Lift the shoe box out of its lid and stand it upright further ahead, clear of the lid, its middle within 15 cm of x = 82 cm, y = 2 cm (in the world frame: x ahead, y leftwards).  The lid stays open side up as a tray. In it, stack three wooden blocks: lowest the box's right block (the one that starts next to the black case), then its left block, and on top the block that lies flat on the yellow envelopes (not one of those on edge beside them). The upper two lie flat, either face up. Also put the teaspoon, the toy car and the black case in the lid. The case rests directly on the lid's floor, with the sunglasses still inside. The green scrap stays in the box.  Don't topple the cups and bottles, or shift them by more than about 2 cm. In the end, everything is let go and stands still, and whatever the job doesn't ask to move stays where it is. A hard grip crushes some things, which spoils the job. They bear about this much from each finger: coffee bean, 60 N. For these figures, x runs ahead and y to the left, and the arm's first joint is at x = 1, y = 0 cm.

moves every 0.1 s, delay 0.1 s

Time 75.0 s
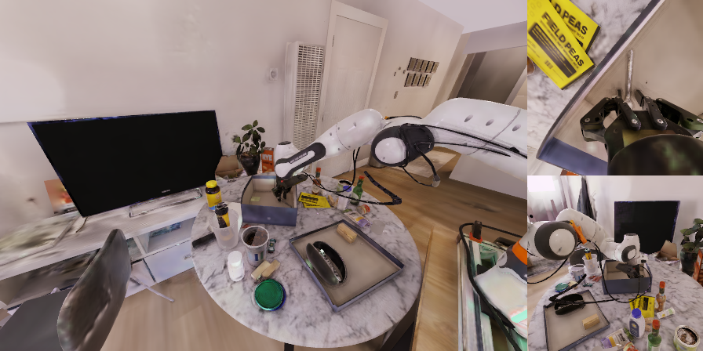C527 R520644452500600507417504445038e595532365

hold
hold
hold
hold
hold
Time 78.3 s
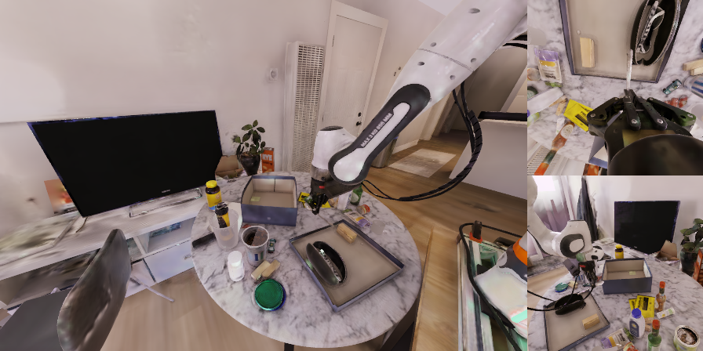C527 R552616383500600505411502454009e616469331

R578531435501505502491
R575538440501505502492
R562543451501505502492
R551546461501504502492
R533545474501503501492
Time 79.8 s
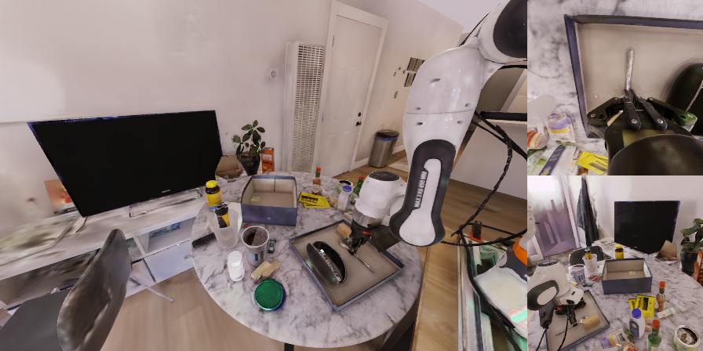C527 R582644360499600506409501458009e606477336

R503499495
R503499495
R503499496
R502499498
hold
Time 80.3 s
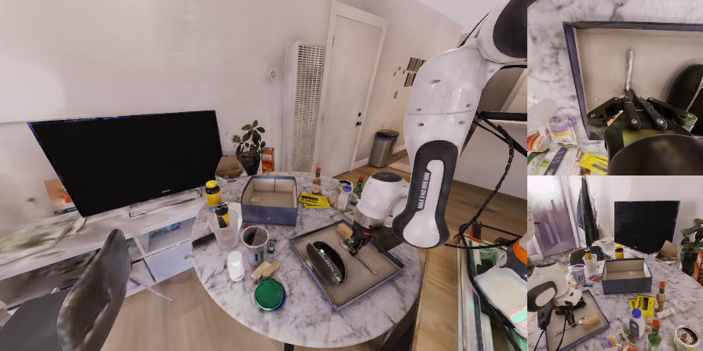C527 R583644359498600506408501460009e606477336

hold
hold
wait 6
R499499501500500500522
R499499501500500500522
R499483500500500500521
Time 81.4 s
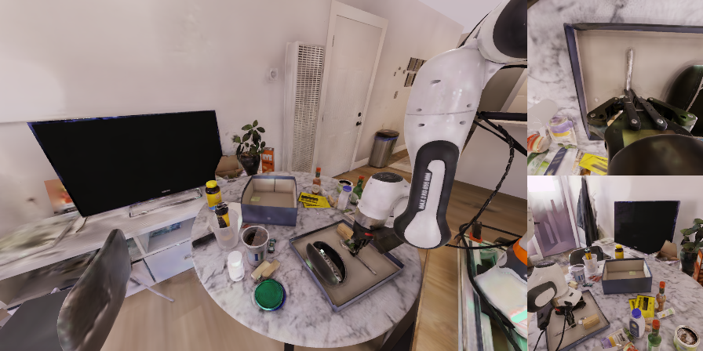C527 R583644359498600506409500460014e607477336

R499468500500500500511
R491450500499502500500
R484436500498504500500
R465431503496508500500
R450431505495512500500
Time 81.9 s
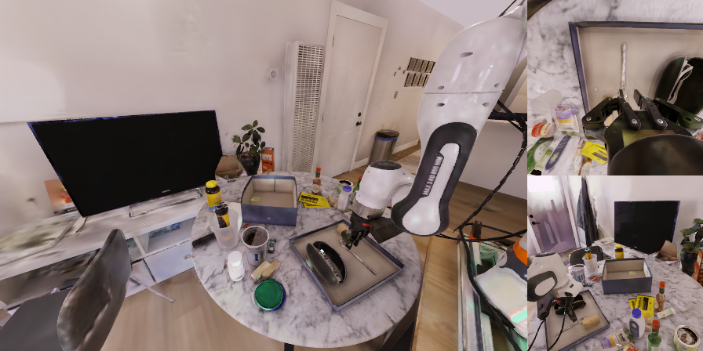C527 R579633361498600506408500461031e615470330

R434440511494516500500
R423451516493518500500
R415466519492520499500
R410479520491521498500
R406495519490521497500
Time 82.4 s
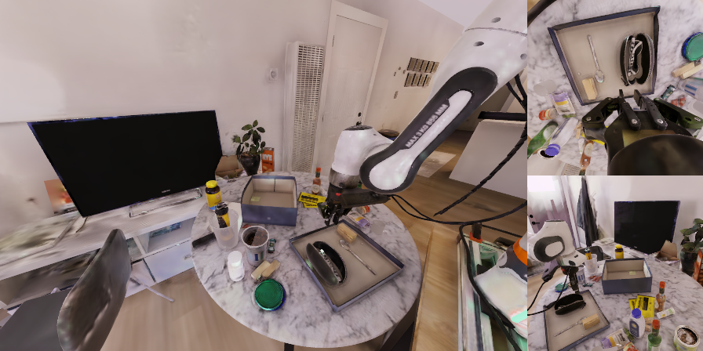C527 R555610367496600501402496480031e625463323

R402510519490521497500
R401528517490520496500
R401540515490519496500
R412553510491516496500
R422560506491514496500
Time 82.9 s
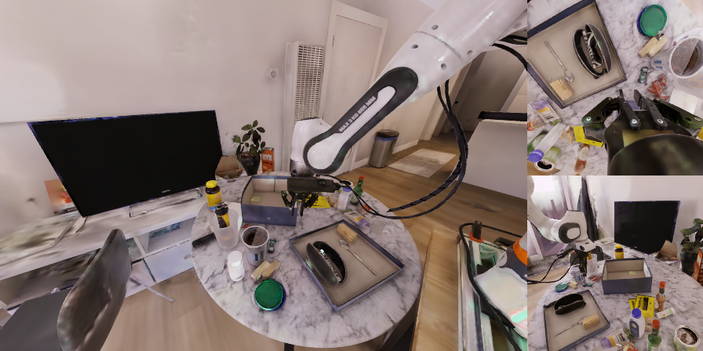C527 R524608375496600494400497506031e609473328

R446562499493510497500
R465559493494508498500
R480543490495505498500
R486526491496503499500
R487513492496502501500
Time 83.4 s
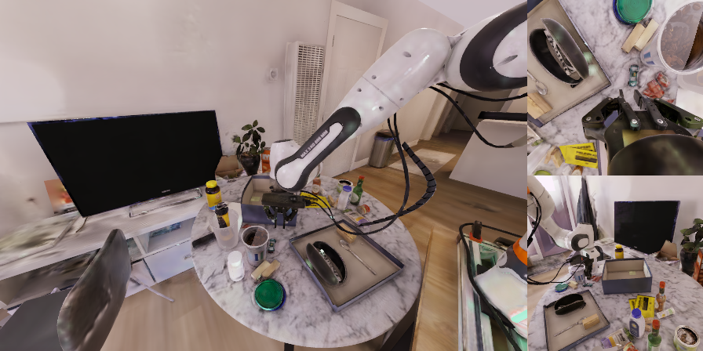C527 R511626376499599490401501516031e593488334

R488507492497502501500
R489506491497501501500
R491507491497501501500
R493508492497501500500
R496508495
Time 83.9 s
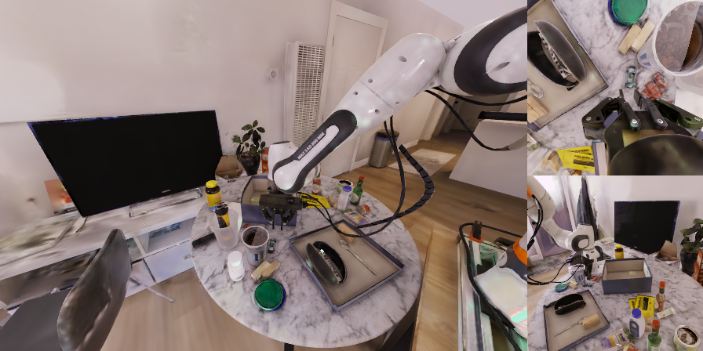C527 R509626375498599489402500518031e592490335

R498505498
R499502499
hold
R501498500
R501498500
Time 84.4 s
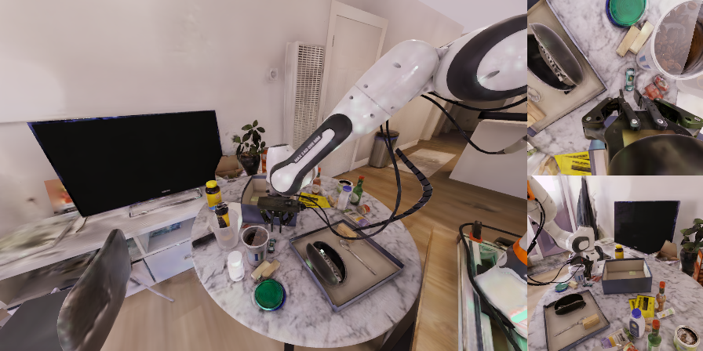C527 R508629374498599487402501518031e591492335

R502498500
R502498500
R502499500
R502499500
R502499500
R502499500
R494507496500499500517
R486516493500499501517
R483527490500499501514
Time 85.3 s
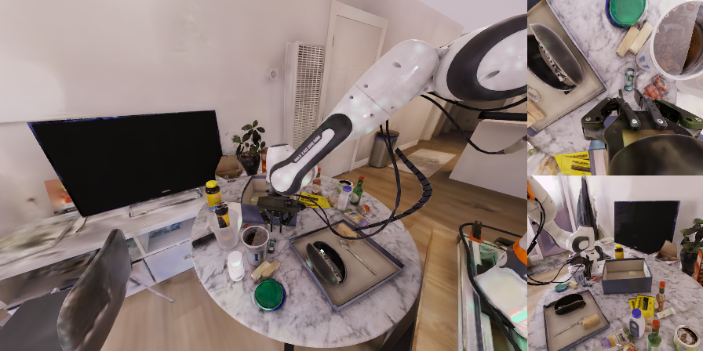C527 R508628374498599487402501518034e591492335

R480537490500500501505
R482540493
R484540497
R490533498
R494527498
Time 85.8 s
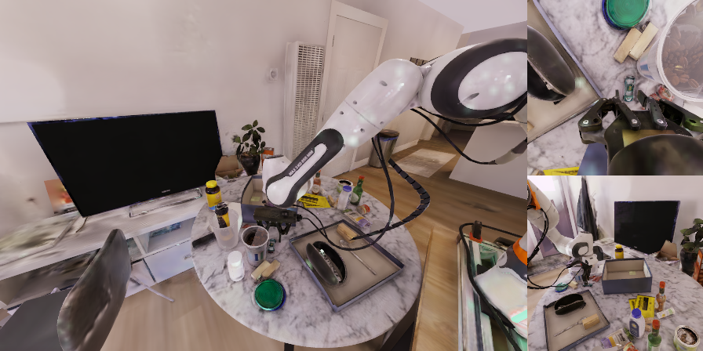C527 R505637370500599485401502517048e587498335

R495517499
R494510500
R493505501
R493504502
R493504502
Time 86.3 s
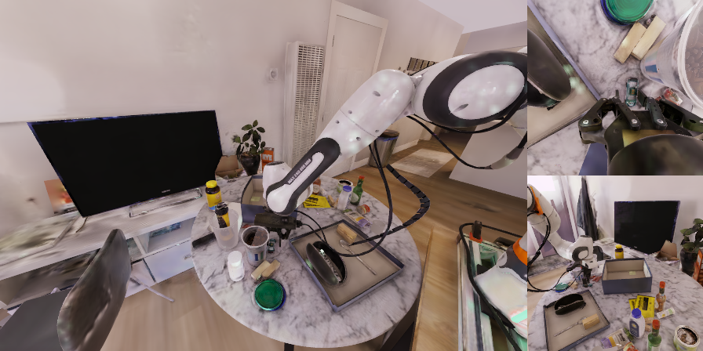C527 R505643369500599485402502517048e585502336

R495504501
R496504500
R498503500
R499502500
hold
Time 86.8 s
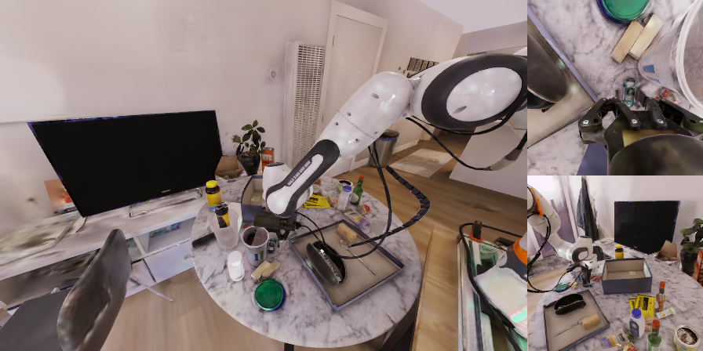C527 R504644369498599487402500518048e585502336

hold
hold
hold
R500499500500500500460
R500499500500500500460
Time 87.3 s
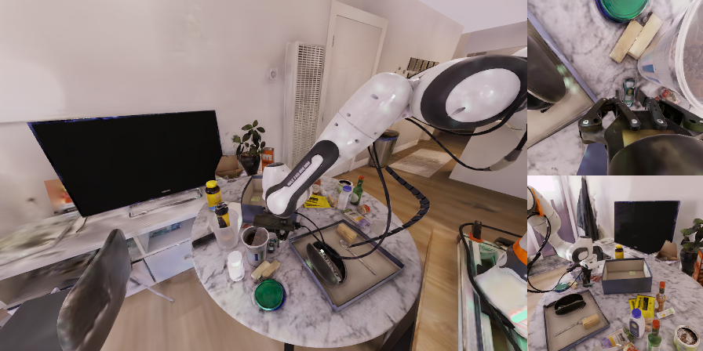C527 R503644369497599487402500518046e584503336

R501499500500500500460
R501499500500500500466
R501500500500500500475
R501500500500500500475
R501486500500499500475
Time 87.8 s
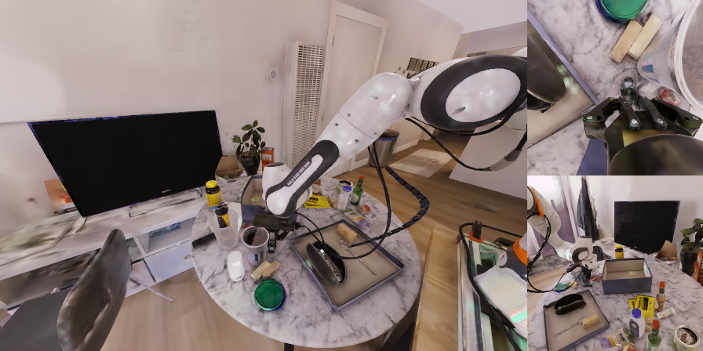C527 R503644369497599487402500518025e585502336

R502473500
R513453498500496500490
R525437495500494499490
R551432490500491498490
R573432486500487497490
R593442483500484497490
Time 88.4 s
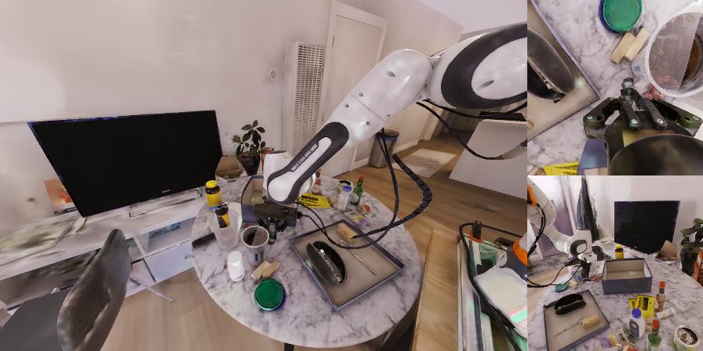C527 R505631369496599487401498516025e590493334

R605451480500483497490
R611462479500482498490
R612470479501481499490
R611479479501480500490
R609486479501479500490
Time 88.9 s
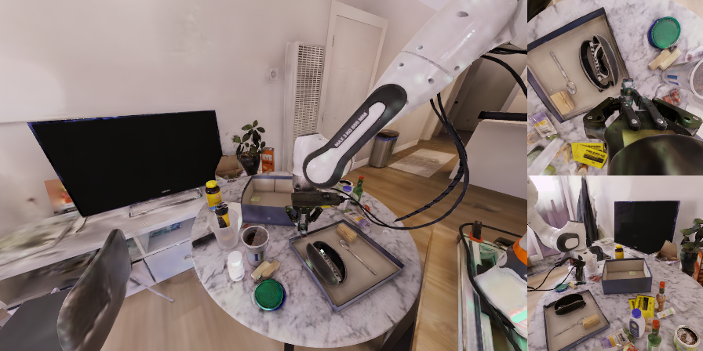C527 R535618365501599486400501499025e609473329

R608494479501480501490
R606500480501480501490
R604507480501480501490
R601513481501481502490
R593523482501482502490
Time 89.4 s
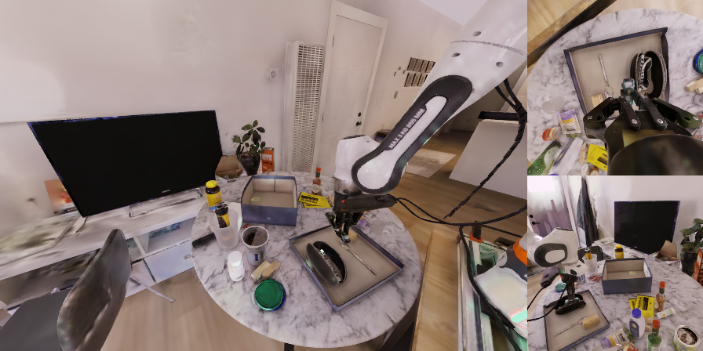C527 R571620359505599486402501478025e624464325

R587531483501484502490
R568538486500486502490
R551544490500488501490
R531544494500491500490
R517544497500492499490
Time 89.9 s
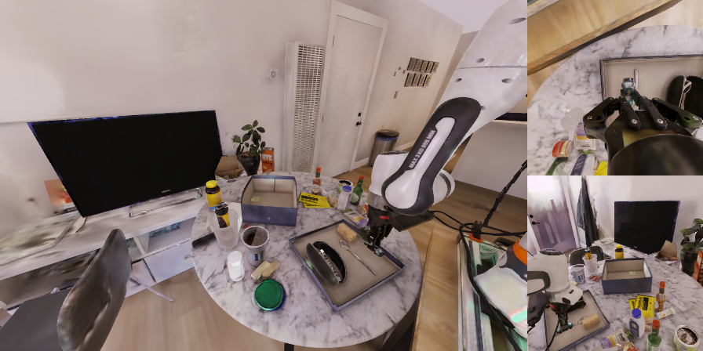C527 R597631354504599488406499465025e625464328

R507536500500494499490
R500529503499495500490
R497518505499496500490
R498511505499497501490
R499505504500497501490
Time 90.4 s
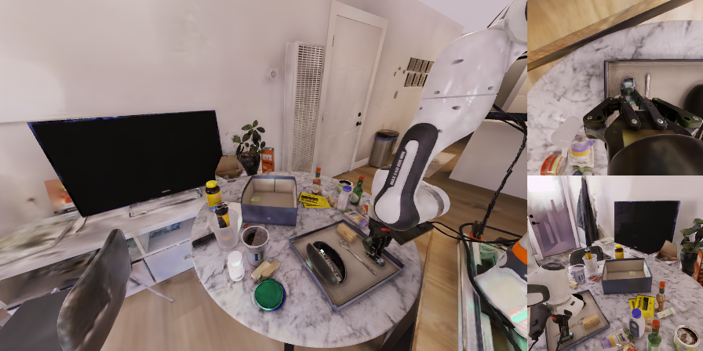C527 R600642353506599488408501462025e616472338

R500502503500497501490
R501501502500497501490
R501501502500497501490
R501501501
hold
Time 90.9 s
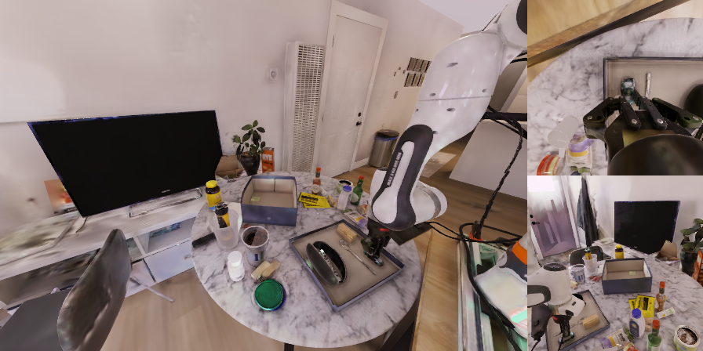C527 R599643354506599488408500461025e615473339

hold
hold
hold
hold
hold
R500500500500500500514
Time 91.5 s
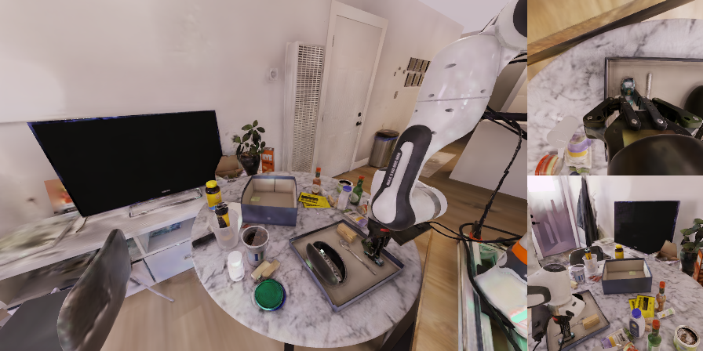C527 R599643354505599488409500460025e615473340

R500500500500500500513
R500485501500500500513
R500470501500500500506
R499445501
R497423498
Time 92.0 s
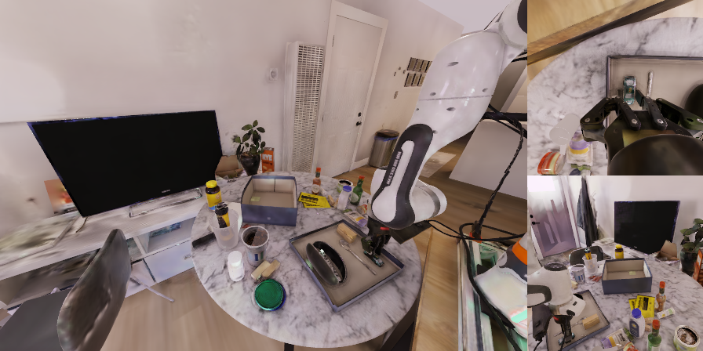C527 R600642355506599488409500459038e615473339

R498410491
R500406484499503502500
R505415481499503502500
R507427483499503502500
R510452485500503501500
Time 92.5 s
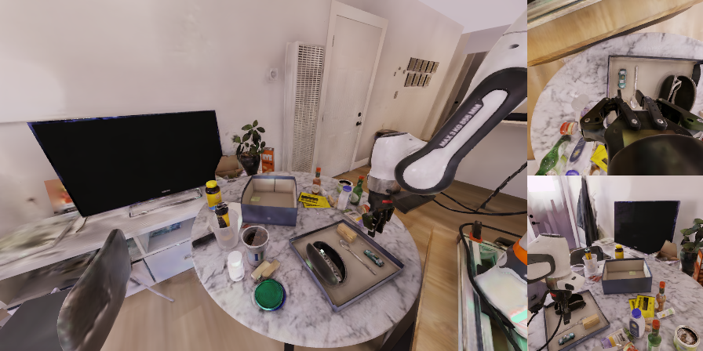C527 R596615358506599488410500457039e643458319

R511473488
R512489489
R512497490500502498500
R511499492499502497500
R510498493500502497500
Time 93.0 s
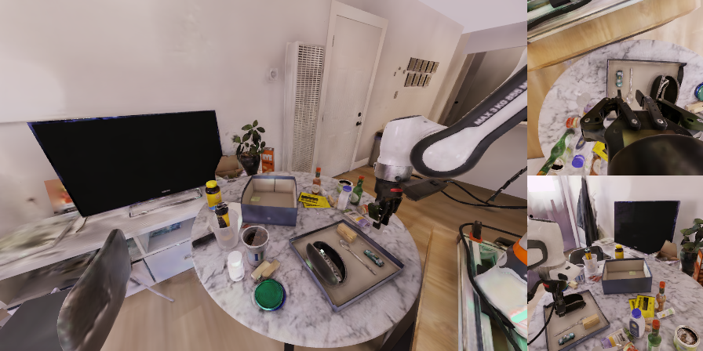C527 R597606357504599488409498458039e657457310

R507497495
R504497496
R502497498
R501498499
hold
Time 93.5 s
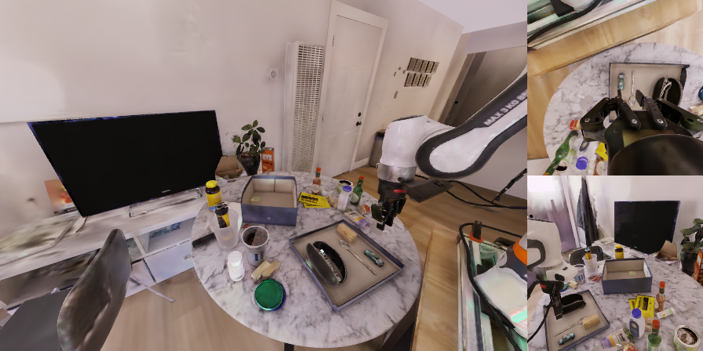C527 R599605355506599488409500460039e658457309

hold
hold
hold
hold
hold
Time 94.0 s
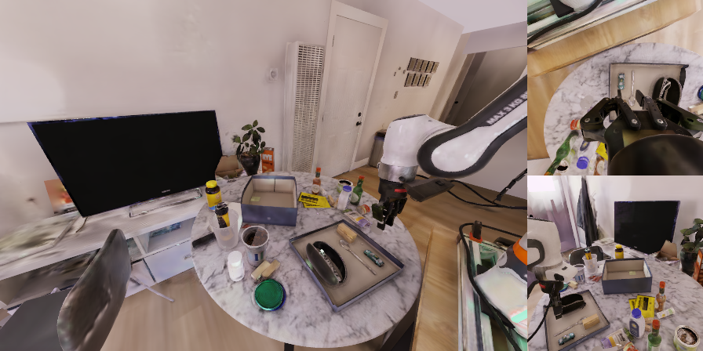C527 R599605355505599488408500460039e659457308

hold
hold
hold
hold
hold
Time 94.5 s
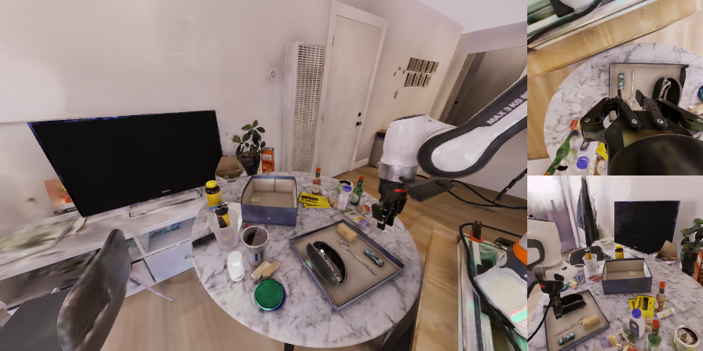C527 R599605355505599488408500460039e659457308

hold
hold
hold
hold
hold
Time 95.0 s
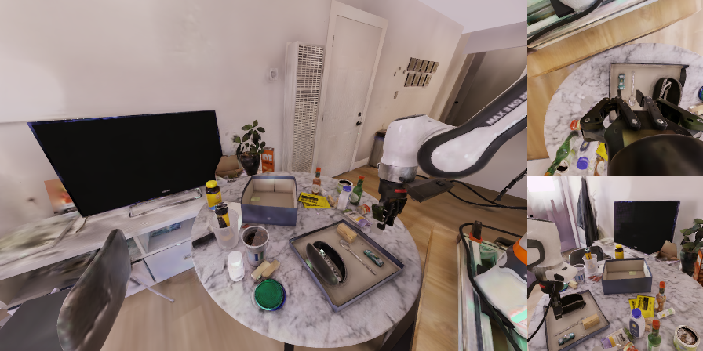C527 R599605355506599488408500460039e659457309

done
